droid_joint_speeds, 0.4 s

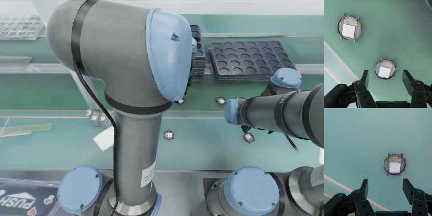R joints -92 -88 -149 -34 90 144, 296 -363 42, 0 -1 -100, -54 84 0, 60. L joints -108 -114 -116 -40 90 -72, 459 -72 34, 0 1 -100, 80 -60 0, 60. Camera -112 2 795, 56 1 -83, 1 -100 -1

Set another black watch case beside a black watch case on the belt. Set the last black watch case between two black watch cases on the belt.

[-0.01, 0.06, -0.07, 0.02, 0.01, 0.04, 0.31, 0.00, 0.01, -0.02, 0.00, 0.00, -0.01, 0.32]
